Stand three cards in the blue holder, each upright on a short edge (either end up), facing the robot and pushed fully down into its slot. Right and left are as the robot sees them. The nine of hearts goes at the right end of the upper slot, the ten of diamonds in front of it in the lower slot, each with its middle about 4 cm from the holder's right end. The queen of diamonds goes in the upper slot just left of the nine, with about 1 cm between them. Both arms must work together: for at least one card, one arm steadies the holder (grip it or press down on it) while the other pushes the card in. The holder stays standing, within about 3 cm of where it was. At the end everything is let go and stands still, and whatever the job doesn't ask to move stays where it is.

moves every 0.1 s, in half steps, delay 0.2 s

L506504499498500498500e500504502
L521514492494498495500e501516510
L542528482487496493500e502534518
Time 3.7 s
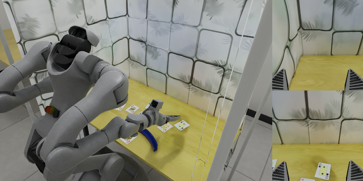C534 R548687470560540569575501434119e429632362 L448686556557536574578504438119e344631432

L563542467481498492500e506550529
L587552447477500490500e509562539
L603560423474504494500e512570547
L613566397472512500500e517574554
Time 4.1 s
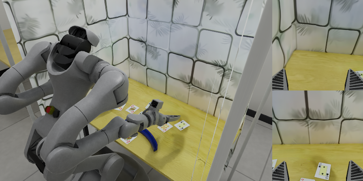C534 R548687470560540569575501434119e429632362 L463696546558544569580489440119e346641438

L616564372474518504500e521574560
L608562349477524510500e525572564
L589560333482530517500e528568567
L565554329488534523500e530562567
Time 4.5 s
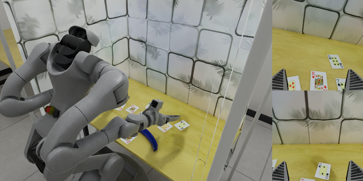C534 R548687470560540569575501434119e429632362 L486709517563558551572480434119e350654449

L537548335496538526500e530554567
L511542350506540527500e525544562
L489540373512538525500e521534558
L475536399514534523500e518526552
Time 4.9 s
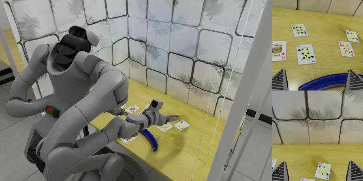C534 R548687470560540569575501434119e429632362 L492717485563570534558487419119e355664459

L470530427514530519500e514520543
L474522454513522513500e509512533
L482514476507514509500e504506520
L491508491504506504500e501502510
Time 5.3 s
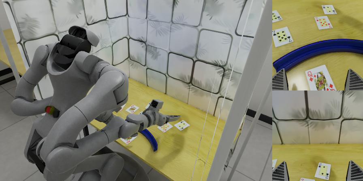C534 R548687470560540569575501434119e429632362 L487723468560576527540502408119e359668467

L496502498
hold
hold
hold
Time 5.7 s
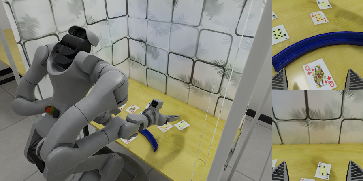C534 R548687470560540569575501434119e429632362 L486723467559576527538503408119e360669467

L510516505500488498495
L519528508502478496495
L524532506502474496494
L524530506500474496494e517486425
L516518503500484496494e507484438
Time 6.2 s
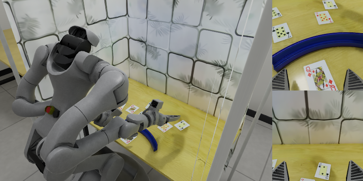C534 R548687470560540569575501434119e429632362 L489728468557574535549504413113e361669464

L507520493496494500494
L504522500498498500494
L504514500500500500494
L508510503500500500494
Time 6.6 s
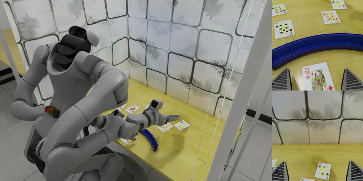C534 R548687470560540569575501434119e429632362 L491732469555574540555504417103e363668457

L510510505500500500494
L508506503498500500494
L502504498498500500494
L498504498500500500494
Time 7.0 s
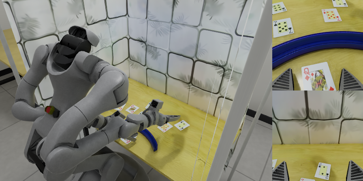C534 R548687470560540569575501434119e429632362 L492734470555574540555504417094e364668457

L496506496500500500494
L494506495500500500494
L492508495500500500494
L492508495500500500494
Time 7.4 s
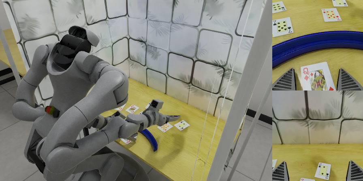C534 R548687470560540569575501434119e429632362 L492735469555574540555504417084e363668457

L494506495500500500494
L496504498500500500494
L496504498500500500495
L496504496
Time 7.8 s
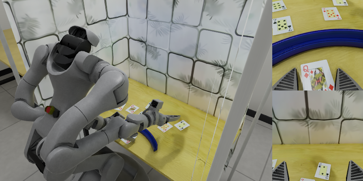C534 R548687470560540569575501434119e429632362 L491736469555573540556503417076e362668458

L496504496
L498504498
L498504498
L498502496
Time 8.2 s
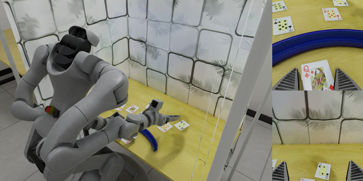C534 R548687470560540569575501434119e429632362 L491735469555573540556503417073e362668458

L498502496
L498502498
hold
L498502498
hold
L496504496
L494506495
L494506495
L494506495
L496506496
L496506496
L496506496
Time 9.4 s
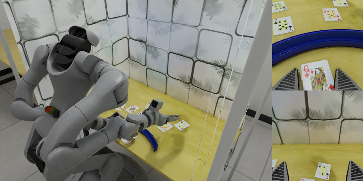C534 R548687470560540569575501434119e429632362 L491735469556573540556503417073e362668458

L496506496
L496506496
L496506496
L496506496
L496506496
L496506496
L496506496
L496506496
L496506496498502502495
L496506496498502502495
L495504494498502502494
L497504494498502502494
L497504490498502502494
L497502492498500502494
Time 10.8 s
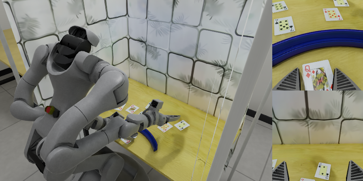C534 R548687470560540569575501434119e429632362 L491735470555573540556503417065e362667458

L497504492498500502494
L499504494500502502494
L499504494500502500495
L499504494
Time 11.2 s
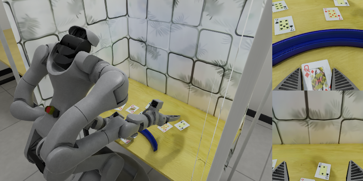C534 R548687470560540569575501434119e429632362 L491735469555573540556503417058e362667457

L498504496
L498504496
L498504496
R491500513501488510495 L502498496
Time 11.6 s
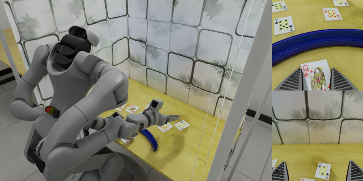C534 R548688471558541570576503436118e431636362 L490735469555573540556503417056e361667458

R482502527502476520495 L504492498
R479498536504472524494 L506492499498510502500
R479496538504472524494 L508494501498518500500
R481496538504470522494 L509494509502520500500
R481496538504470522494e624596509 L507496507502522500500e495508538
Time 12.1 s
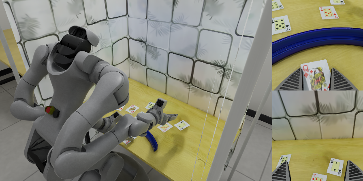C534 R543689476535548580585519452108e444649362 L491735468558574534548503412056e361668461

R483498537502472524494e635584512 L509496507500522498500
R483498537502470522494 L507496507502520498500
R483496537502470522494 L507496507502520500500
R485498533502472522494 L507496507502522500500
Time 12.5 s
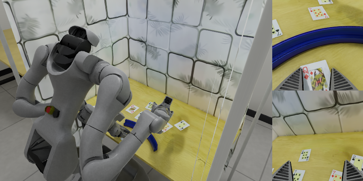C534 R538689483512550586589534468100e465663364 L492735468562574526536503407056e360669468

R487498533502472522494e628510505 L505496508502512498516
R487498533504472522494e625492497 L503496508502504498516
R487504529502472522494 L504484504500500500510
R485498531502470522494 L504470504
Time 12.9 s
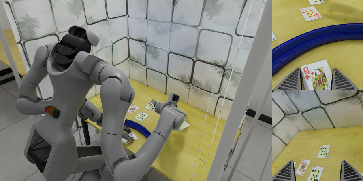C534 R534689489485548587586550487090e490668367 L493735468564574520527503404069e360670474

R487496529502474520494e606474509 L492466497500492496500
R494496524501478516494e588466502 L483474490503486492500
R498500518501482512494 L477482488503484492500
R501496512501490506494 L485492493500490496500
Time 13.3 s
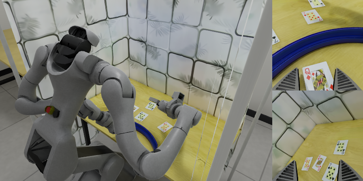C534 R529689495461542582577564504081e508665369 L491730468565572524531504405071e358669472

R501496510501494506494 L488492495500494498500
R495498512501492508494e536478499 L490488499502492496500
R497496512501492506494e540474497 L490490497500492496500
R503500506500492504494 L490492497500492496500
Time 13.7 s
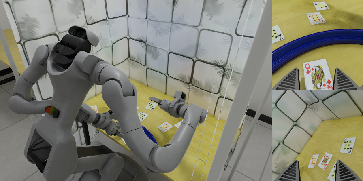C534 R528688497453538580572569510071e517662371 L488729466565571529537504407071e354666469

R499498508502492504494 L490490497502494498500
R499496510502494504494 L492492497500494498500
R499496510502494504494 L494492499500494496500
R501496506502496502494e516490503 L496492502e496498504
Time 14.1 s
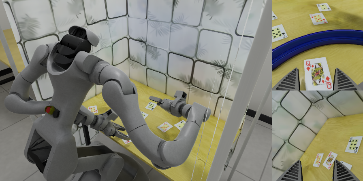C534 R527689499447536577569571513061e522659372 L486728465564570531541503409071e352664468

R504498504502498500494e514488499 L496494502
R500500502500498502494 L502494502
R500500500500500502494 L504492502
R500496500500500500494 L504494504
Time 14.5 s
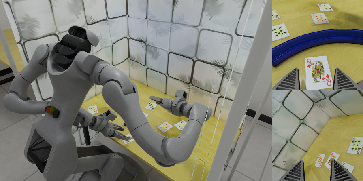C534 R527689500445535576567572515050e525658372 L485728464564569532542503409071e351663468

R498498500500500500494 L504494504
R500500500500500500494 L504494504
R502500500500500500494 L502496502
R500500500500500500494
